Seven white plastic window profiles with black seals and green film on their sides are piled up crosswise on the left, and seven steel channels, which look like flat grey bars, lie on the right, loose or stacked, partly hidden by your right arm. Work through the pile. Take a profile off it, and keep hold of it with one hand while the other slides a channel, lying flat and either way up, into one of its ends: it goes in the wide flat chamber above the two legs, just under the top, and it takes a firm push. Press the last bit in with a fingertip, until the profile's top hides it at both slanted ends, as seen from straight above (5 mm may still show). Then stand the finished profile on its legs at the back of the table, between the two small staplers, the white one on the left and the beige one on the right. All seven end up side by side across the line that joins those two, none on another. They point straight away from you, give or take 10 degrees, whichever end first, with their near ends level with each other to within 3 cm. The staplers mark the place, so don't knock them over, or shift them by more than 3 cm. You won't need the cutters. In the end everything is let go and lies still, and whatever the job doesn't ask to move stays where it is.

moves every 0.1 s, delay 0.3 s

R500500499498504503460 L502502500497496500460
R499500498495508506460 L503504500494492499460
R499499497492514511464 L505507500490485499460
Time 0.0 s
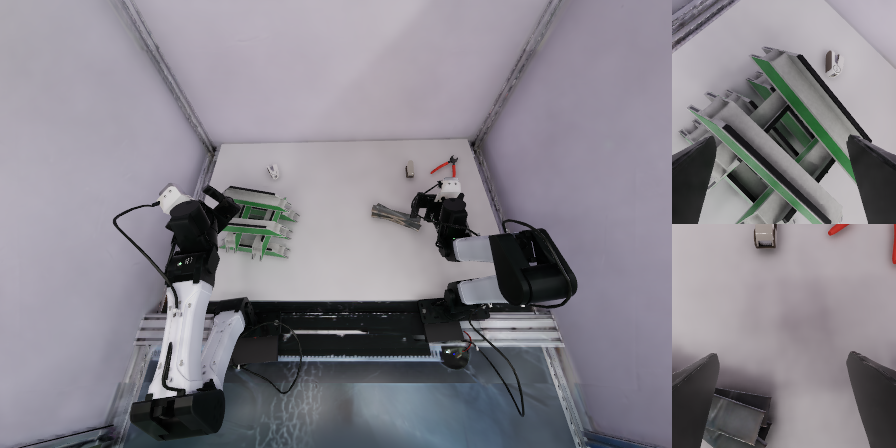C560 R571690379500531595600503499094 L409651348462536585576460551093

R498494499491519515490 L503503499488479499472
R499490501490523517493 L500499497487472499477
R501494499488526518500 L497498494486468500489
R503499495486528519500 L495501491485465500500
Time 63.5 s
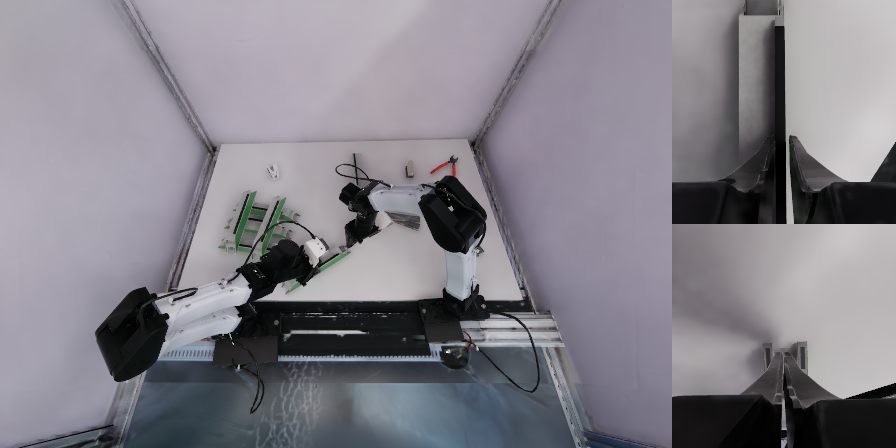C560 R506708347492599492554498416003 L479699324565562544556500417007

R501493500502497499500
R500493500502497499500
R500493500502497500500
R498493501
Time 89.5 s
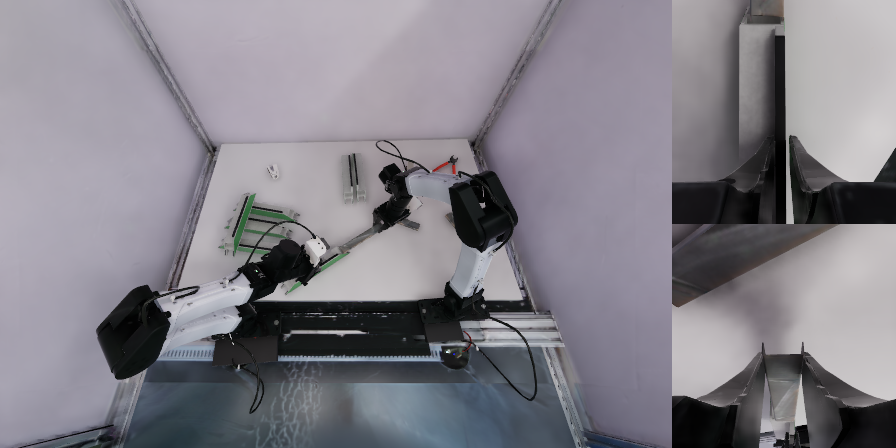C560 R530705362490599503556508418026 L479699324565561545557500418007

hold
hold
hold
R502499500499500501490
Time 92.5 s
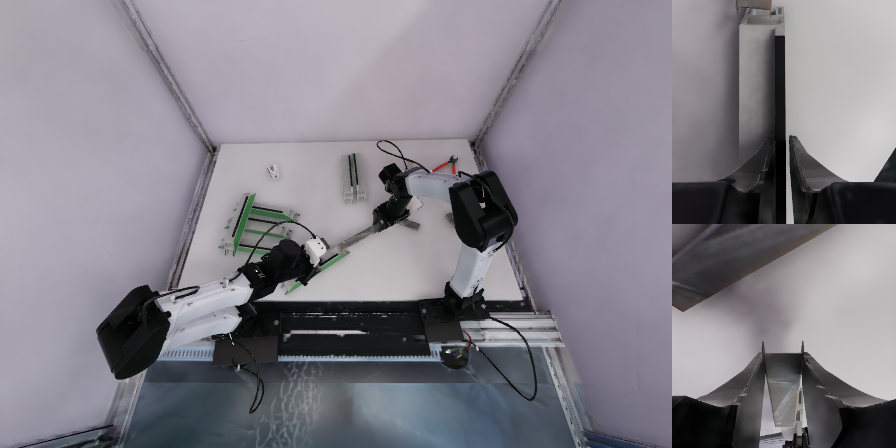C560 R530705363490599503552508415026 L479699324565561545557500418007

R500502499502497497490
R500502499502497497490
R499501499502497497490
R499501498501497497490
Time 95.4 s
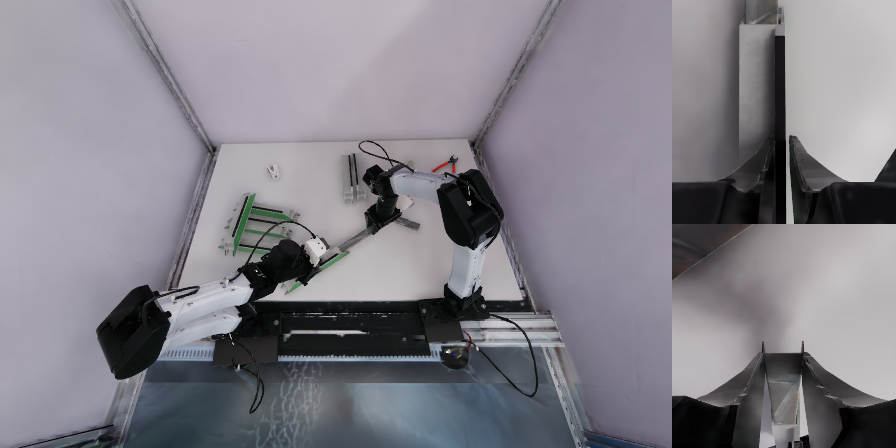C560 R524704359501600501557500418026 L479699324565561545557500418007

R472500479499505500490
R476500482498504502490
R480501485498503503490
R486500490497503503490
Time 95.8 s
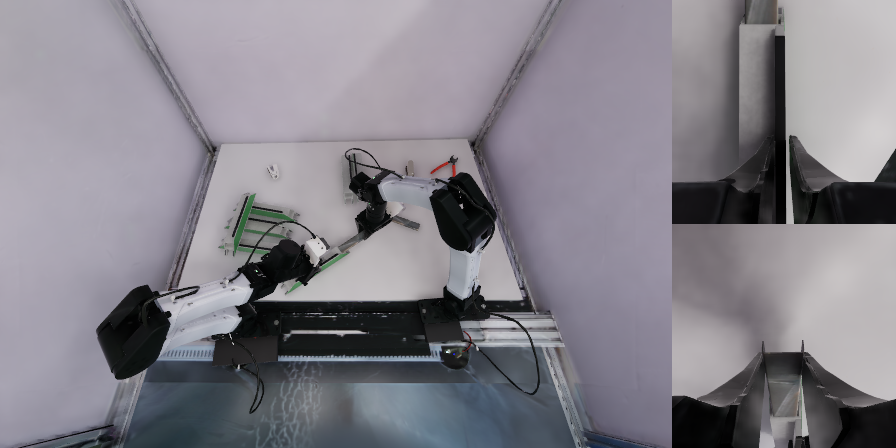C560 R517704355504600502557499418026 L479699324565561545557500418007

R488500492497503504490
R498502499496502506514
R508504507495502507513
R523508516493502509512
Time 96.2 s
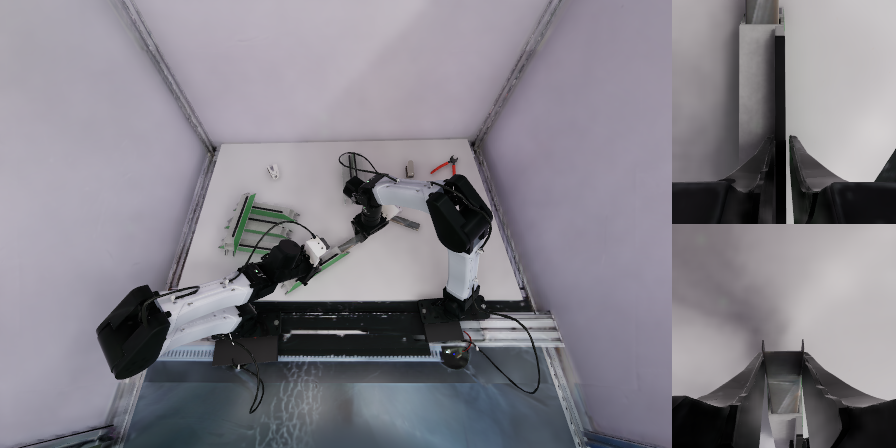C560 R514704352506600502556499417026 L479699324565561545557500418007

R540511525493501509500
R544514524494500507500
R538513518495497506500
R521510506496495504500
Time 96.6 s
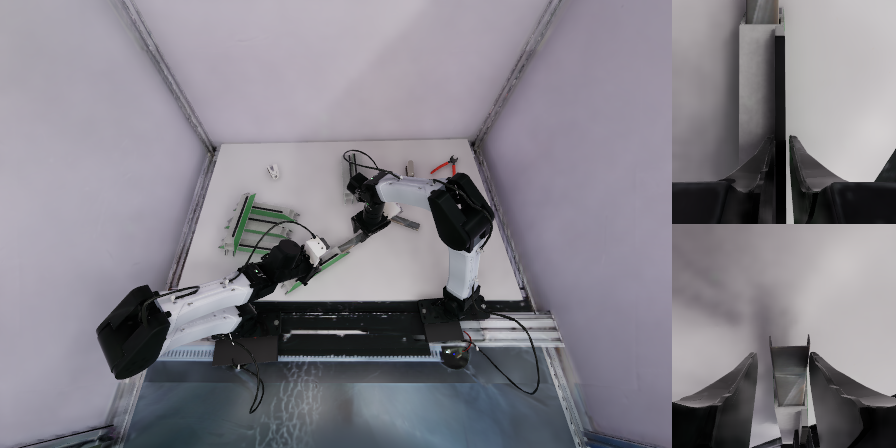C560 R516704355499600498554499416037 L479699324565561545557500418007

R509507498497494503500
R504506494498496502500
R503504495499497501500
R504505496
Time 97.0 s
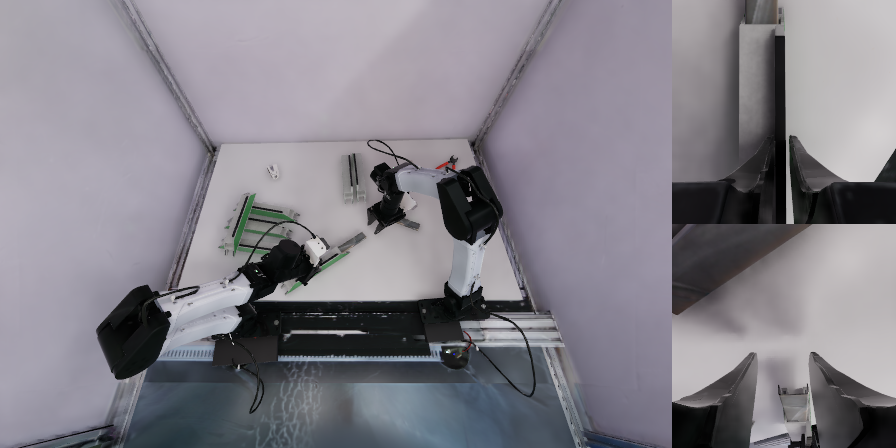C560 R527707363494600495552499414037 L479699324565561545557500418007

R505505495
R504504496
R503502497
hold
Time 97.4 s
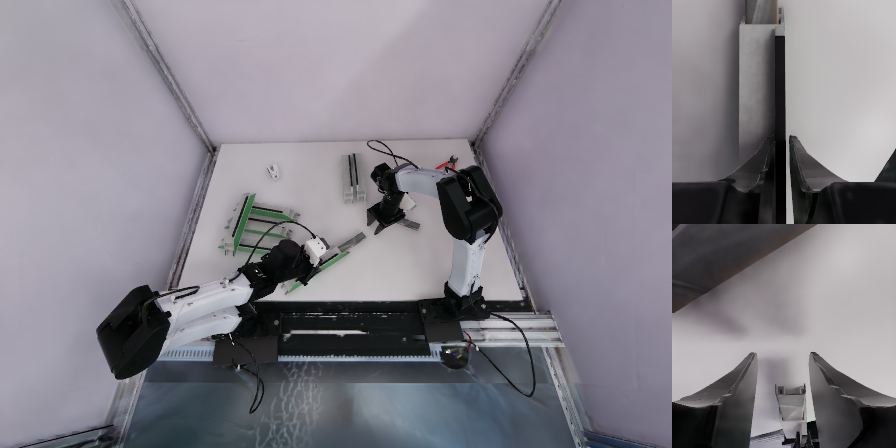C560 R526707362493600494554499416037 L479699324565561545557500418007

hold
hold
hold
hold
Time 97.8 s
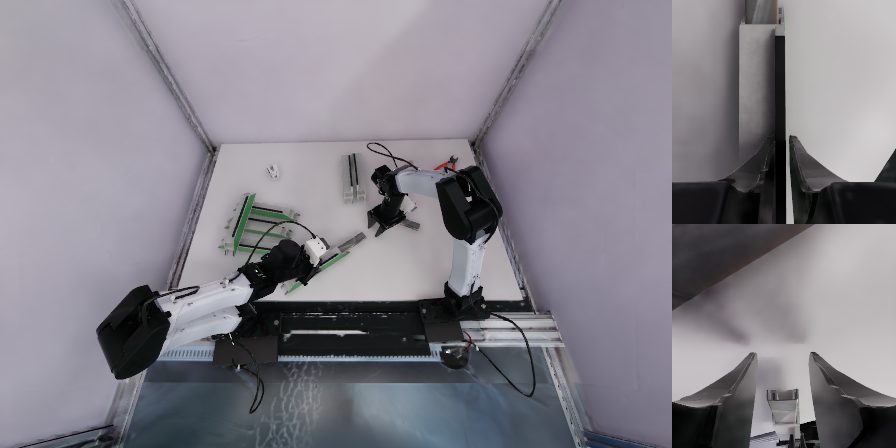C560 R527708361493599493555498417037 L479699324565561545557500418007

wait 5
R496499499500500500462
R492500497500499500463
R488500494500499500476
R484500493
R479501489
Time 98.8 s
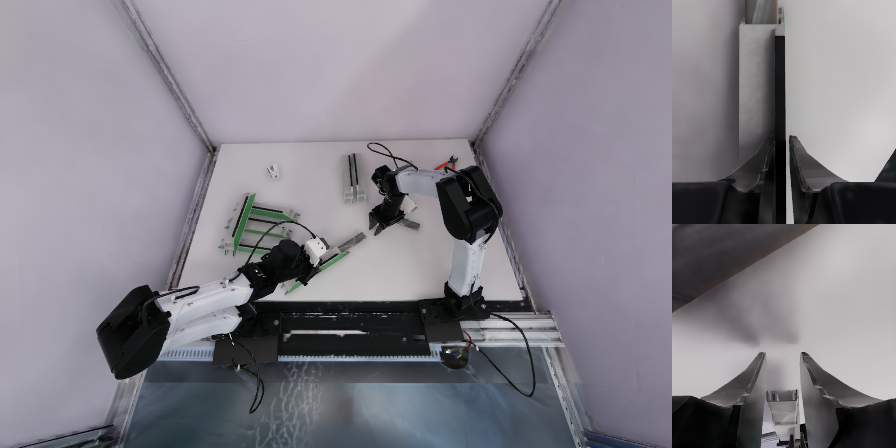C560 R527708361493599493555498416000 L479699324565561545557500418007

R477501487
R473498484498500503500
R471495481496500506500
R468492479494500509500
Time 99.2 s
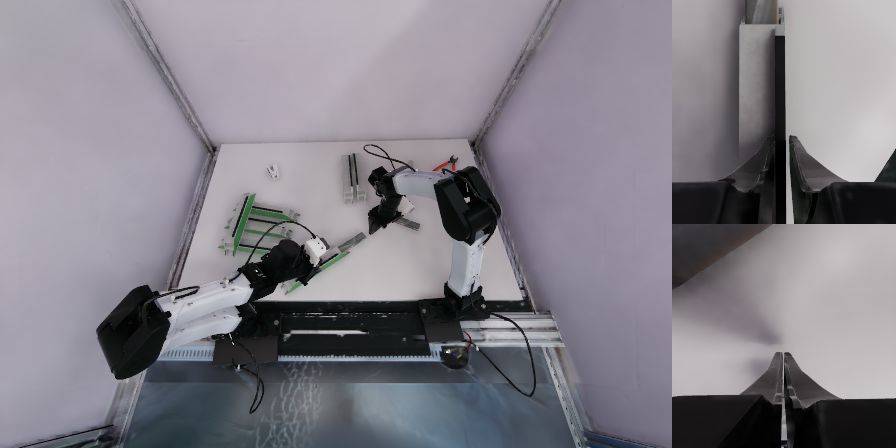C560 R524708359493599493556498417000 L479699324565561545557500418007

R466490478493500510500
R464491477494500509500
R459491474495499509500
R458492474496499508500
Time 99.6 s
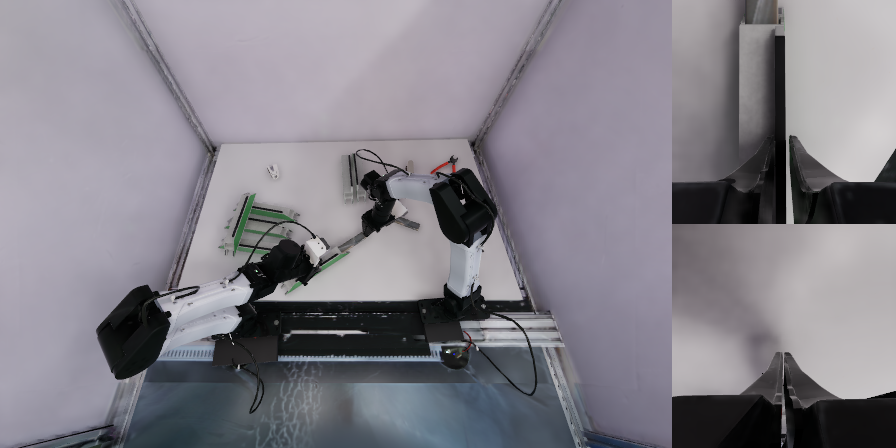C560 R518708355491599491556498417000 L479699324565561545557500418007

R459493476497500507500
R460493478498501506500
R460493479498501506500
R460493479498501506500
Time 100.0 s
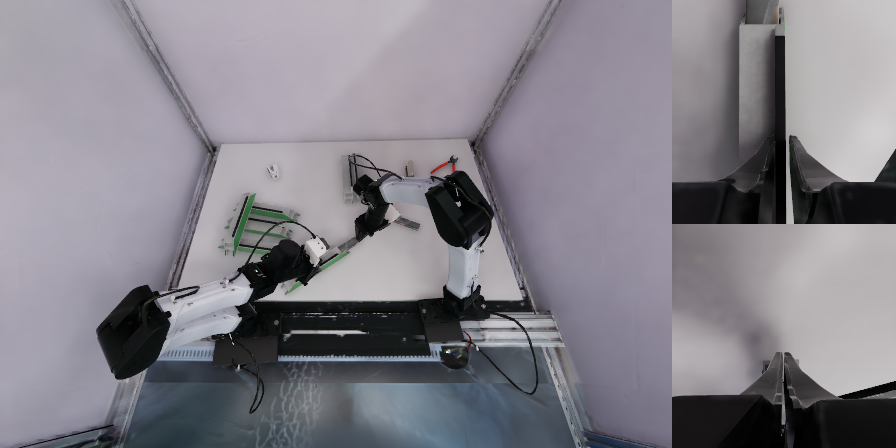C560 R512707350488599489557498418000 L479699324565561545557500418007

R459493480498501506500
R458493481499500506500
R457494481499500506500
R462494484498500507500
